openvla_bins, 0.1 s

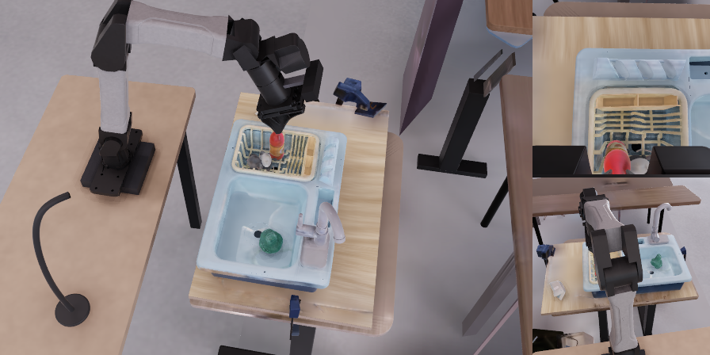R 25 -111 1302, 43 59 68, -18 80 -58, 12. Camera 1109, 0 -58 -81

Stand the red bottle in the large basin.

129 122 119 128 129 127 18
